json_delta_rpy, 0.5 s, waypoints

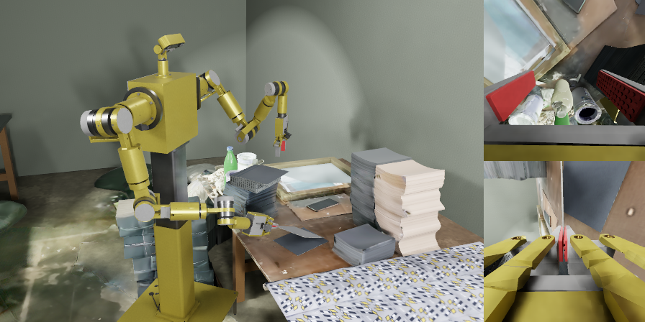R 510 -4 79, 31 85 -42, -14 -40 -91, 1. L 413 425 261, -1 0 -100, -4 -100 0, 83. Camera 949 -1611 987, -32 88 -34, 94 35 0

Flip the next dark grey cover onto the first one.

{"right": {"position": {"x": 3.1, "y": -1.1, "z": -17.1}, "rotation": {"roll": -3.1, "pitch": 1.5, "yaw": -0.1}, "grip": 0.30}, "left": {"position": {"x": 0.0, "y": -0.1, "z": 0.0}, "rotation": {"roll": 0.0, "pitch": 0.0, "yaw": -0.1}}}
